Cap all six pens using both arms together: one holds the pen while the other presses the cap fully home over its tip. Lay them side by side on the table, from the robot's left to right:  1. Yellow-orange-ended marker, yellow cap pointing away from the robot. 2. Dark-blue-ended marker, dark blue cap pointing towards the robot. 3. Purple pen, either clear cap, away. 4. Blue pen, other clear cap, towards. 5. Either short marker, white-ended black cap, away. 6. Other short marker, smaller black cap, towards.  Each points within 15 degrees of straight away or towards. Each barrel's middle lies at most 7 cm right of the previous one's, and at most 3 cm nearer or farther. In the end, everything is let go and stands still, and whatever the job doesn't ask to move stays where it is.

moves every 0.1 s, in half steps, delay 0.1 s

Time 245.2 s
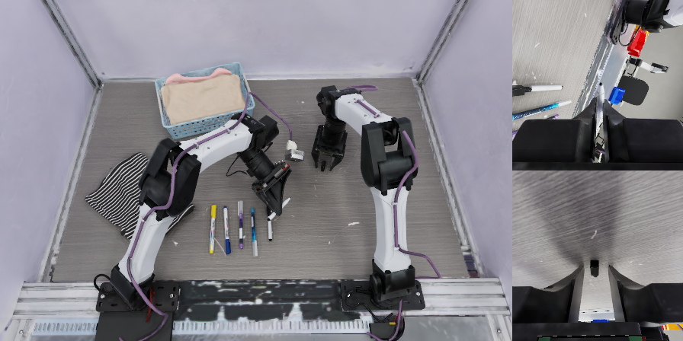C560 R549738388500600497596499473039 L512710338562550440536414465008

R500528516507504499500
R500528516507504499461
R500528516506504498461
R499528514506502498473
R497526515506502498490
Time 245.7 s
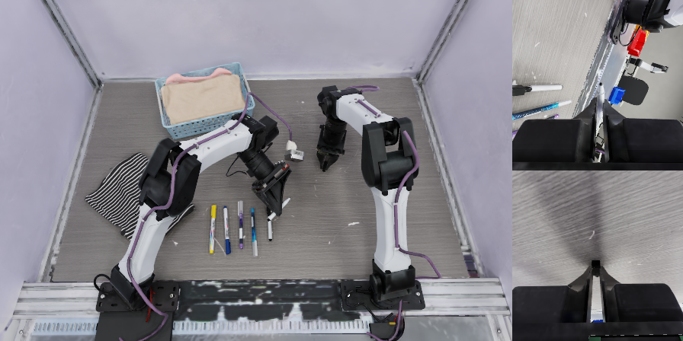C560 R549738388500600497596499473011 L512710338562550440537414465008

R497528515506502498490
R497528515506502498490
R497528515506502498490
R497528515506502498490
R497528515506502498490
R497526515506502498490
R497516515506502498490
R497504515506502498490
R497478515506502498490
R499454517506502498490
R492418512511510504490
R488382508516518510490
R481370490521528516490
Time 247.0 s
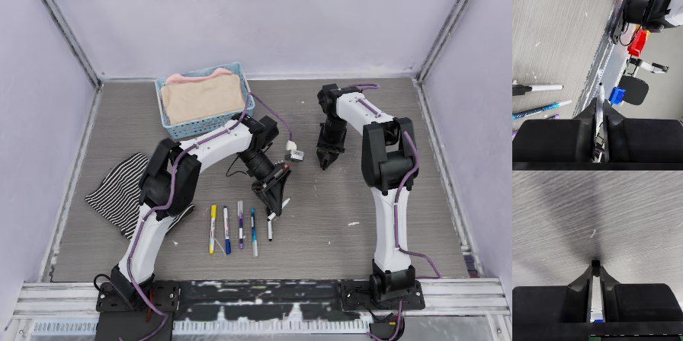C560 R549737388500600497596499471011 L512710338562551440537414465008

R475358479529536522490
R469370466532542528490
R463394466531544531490
R458418465532544535490
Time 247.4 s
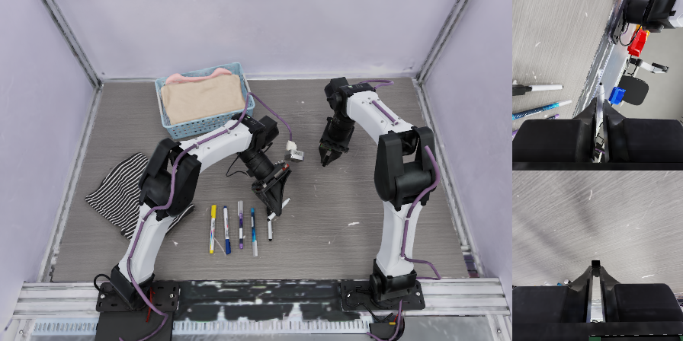C560 R547722382493600507590509458011 L512710338562551440537414465008

R453432463532544538490
R448440457532542541490
R440440457535540541490
R444444480531528534490
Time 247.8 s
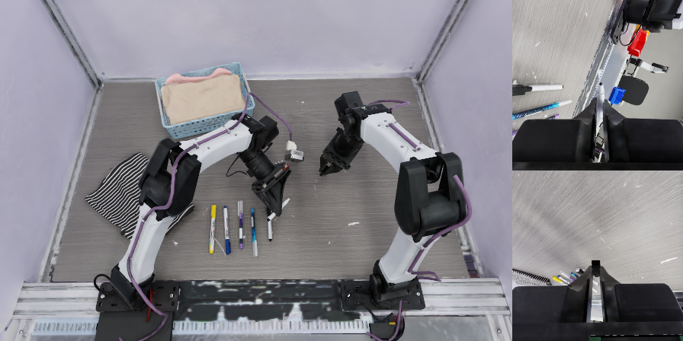C560 R544718371483597517577524441011 L512710338562551440537414465008

R439452478527524532490
R442458481526522531490
R447470469520520527490
R450464469518514524490
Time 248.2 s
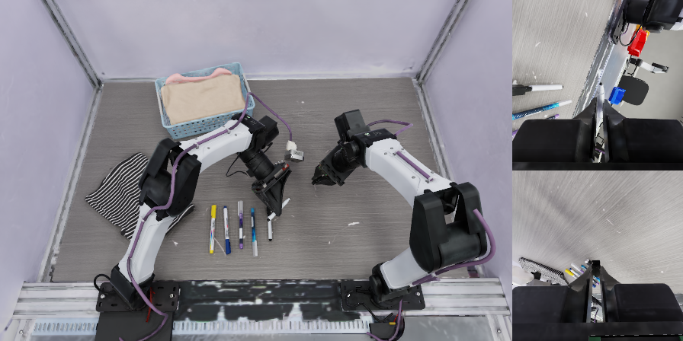C560 R537716363475593527566537435011 L512710338562551440537414465008

R453458488520510520490
R458464494517508517490
R466468497513506512490
R470470499513504510490
